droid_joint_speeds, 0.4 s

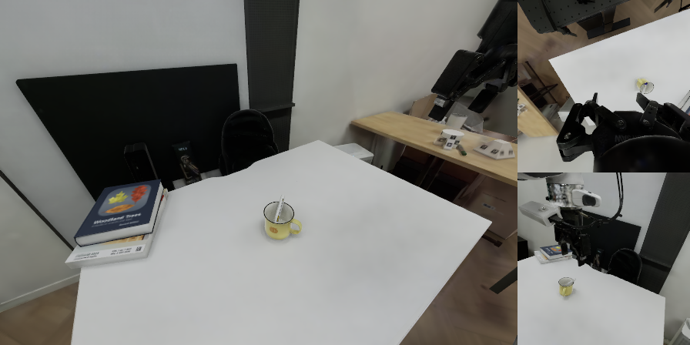R joints -8 -27 -4 -159 -7 141 8, 388 -89 415, 13 -8 -99, 26 96 -4, 88. Camera 274 387 537, 71 -41 -57, -51 -86 -2

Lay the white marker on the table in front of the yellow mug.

[0.07, 0.85, 0.26, 0.58, -0.04, 0.16, 0.85, 0.00]
